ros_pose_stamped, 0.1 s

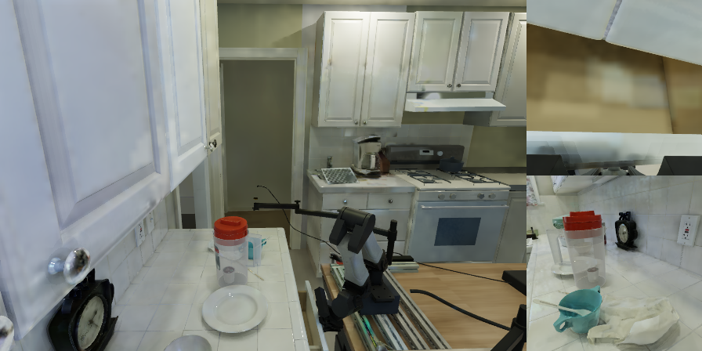R 193 47 69, 63 -29 -72, -4 -94 34, 27. Camera 464 861 871, -6 -96 -26, -100 6 0
pose: {position: {x: 0.1930, y: 0.0471, z: 0.0692}, orientation: {x: 0.925, y: 0.041, z: 0.335, w: 0.171}}
gripper: {position: 0.0274}

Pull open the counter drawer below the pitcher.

pose: {position: {x: 0.1927, y: 0.0457, z: 0.0692}, orientation: {x: 0.924, y: 0.033, z: 0.338, w: 0.174}}
gripper: {position: 0.0000}
